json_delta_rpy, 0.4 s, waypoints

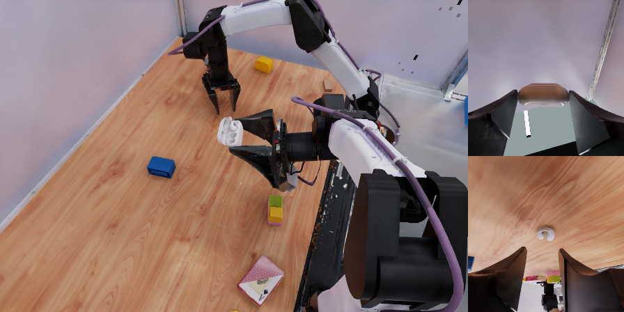R 409 -193 44, -13 15 -98, -79 -61 1, 46. L 260 78 254, 94 25 -25, -25 97 4, 68. Camera 128 441 700, 22 -57 -79, -93 -37 0

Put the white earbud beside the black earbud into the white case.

{"right": {"position": {"x": -6.3, "y": 3.6, "z": -2.9}, "rotation": {"roll": 3.0, "pitch": 1.4, "yaw": 0.6}, "grip": 0.51}, "left": {"position": {"x": 0.0, "y": 0.0, "z": 0.1}, "rotation": {"roll": 0.1, "pitch": 0.1, "yaw": 0.0}, "grip": 0.56}}
